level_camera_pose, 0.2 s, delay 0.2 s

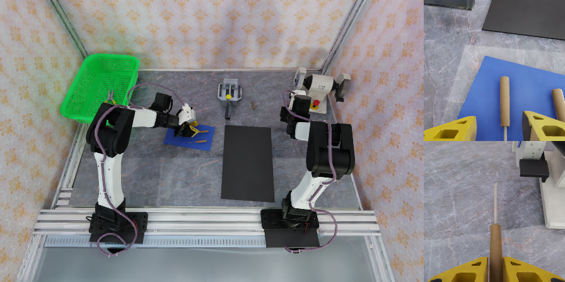R 325 846 632, 12 58 81, 99 -1 -14, 8. L -75 893 571, 84 54 8, 11 -1 -99, 30. Camera 928, -1 87 49, 100 1 0
R581711408512558581599499486008 L481723393584554508511499401030

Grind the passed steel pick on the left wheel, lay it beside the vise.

R556720419499555583600499502000 L481723393584554509511499401030
